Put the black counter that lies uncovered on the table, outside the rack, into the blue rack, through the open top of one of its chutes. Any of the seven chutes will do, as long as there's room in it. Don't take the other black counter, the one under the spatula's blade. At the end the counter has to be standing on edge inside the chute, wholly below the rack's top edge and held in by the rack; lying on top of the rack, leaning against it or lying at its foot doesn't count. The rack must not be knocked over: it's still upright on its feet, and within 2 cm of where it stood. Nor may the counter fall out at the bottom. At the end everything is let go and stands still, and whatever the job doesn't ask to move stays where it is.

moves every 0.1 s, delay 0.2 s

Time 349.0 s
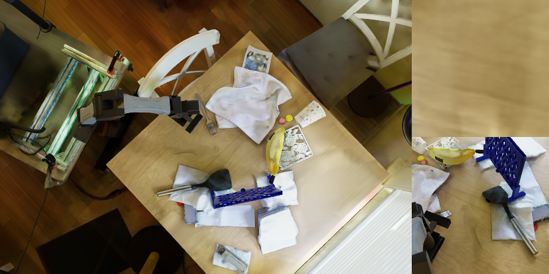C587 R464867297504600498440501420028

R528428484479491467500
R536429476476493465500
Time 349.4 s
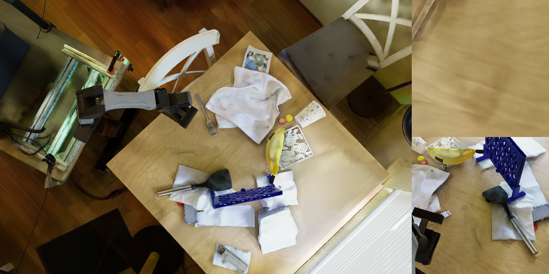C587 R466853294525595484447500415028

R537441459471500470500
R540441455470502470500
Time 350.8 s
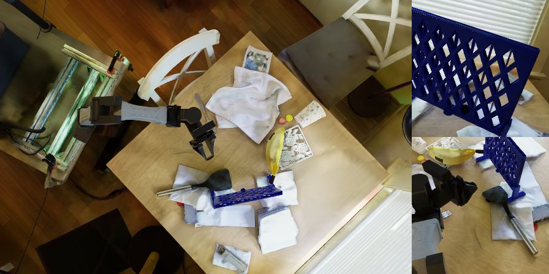C587 R508822239548508413415479451028

R504466469495519483500
R499473479497514488500
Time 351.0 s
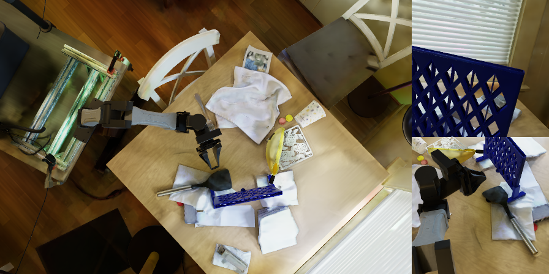C587 R512817231537498407408486464028

R498478486498510490500
R497483493499507493500
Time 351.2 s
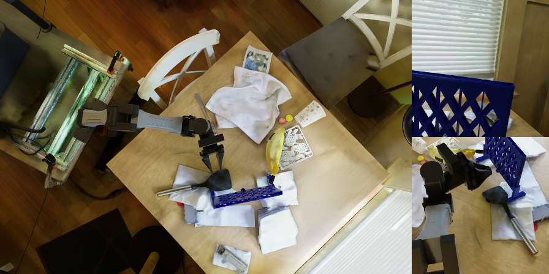C587 R513814226529493404404491472028

R498485496500505495500
R499487498500503496500
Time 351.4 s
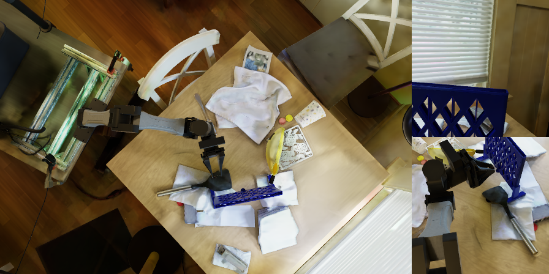C587 R513813224524491403403494476028

R500487499500502496500
R500488499500502496500
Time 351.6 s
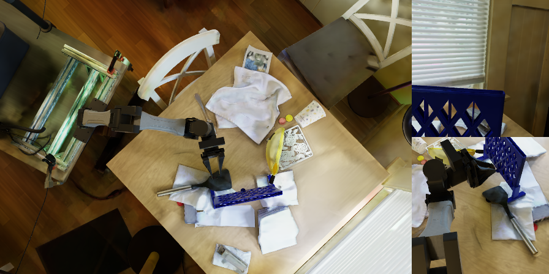C587 R513813223522491403403494478028

R500488499500502496500
R500489499500502497500
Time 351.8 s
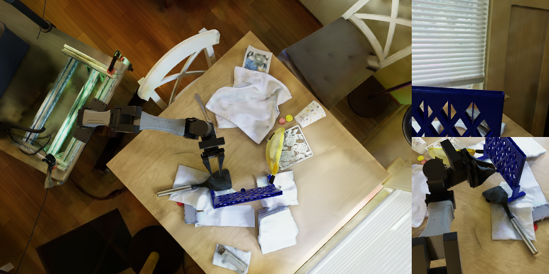C587 R512812223522491403403495478028

R500494499
R499498500
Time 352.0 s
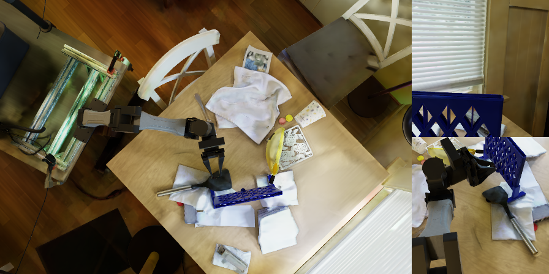C587 R513811223521491403402497479028

hold
hold
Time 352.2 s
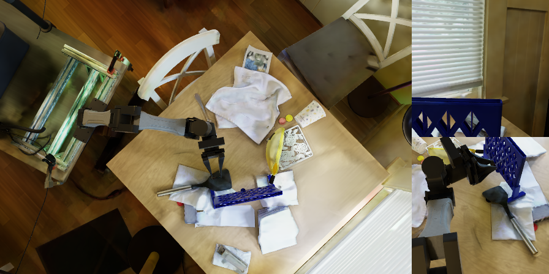C587 R513809223520490403402498480028

hold
hold
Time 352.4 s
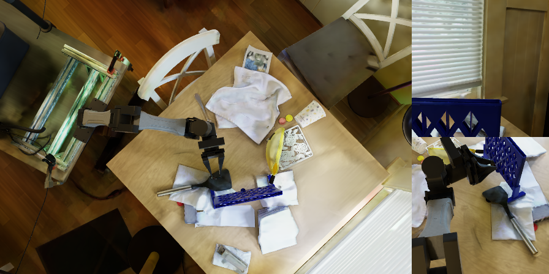C587 R512809223520490402402498480028

R502491493
R503480487501499500500
R504469474502499501500
R505464465504498502500
R506467462504497503500
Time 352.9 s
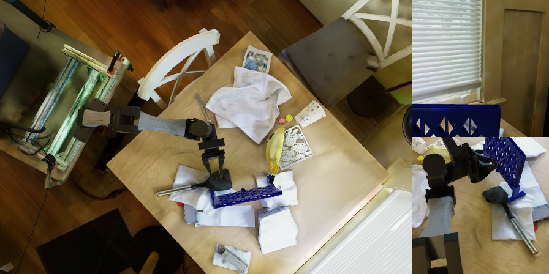C587 R513807221519490402402499482028

R507476466504496504500
R508488474504495505500
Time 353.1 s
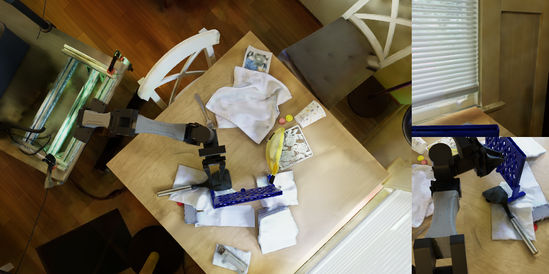C587 R513801214517491402401501483028

R510500484503494507500
R512511488503494508500
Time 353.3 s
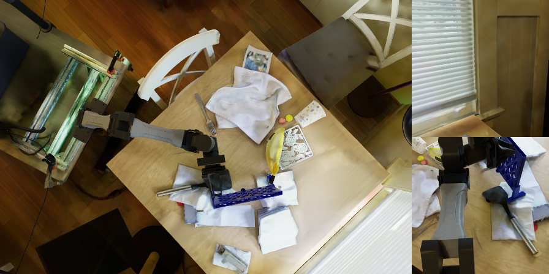C587 R512794208515491402401503484028

R512516490503494508500
R511514490503495507500
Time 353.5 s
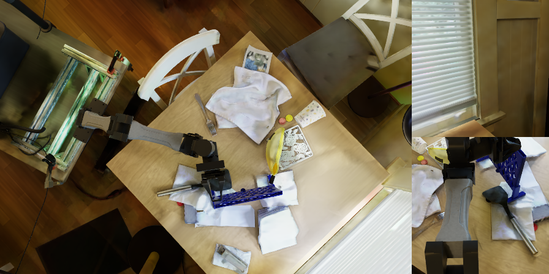C587 R513791204516492402401504484028

R508510490502496505500
R506505491502496503500
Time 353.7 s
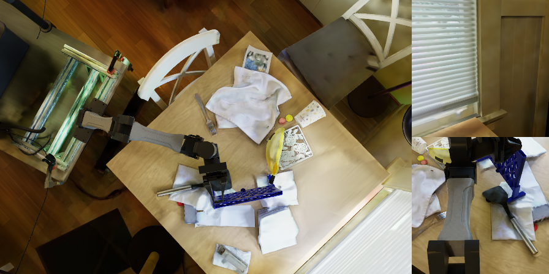C587 R514793203517493402402501483028

R506503494502496503500
R507504494502496503500
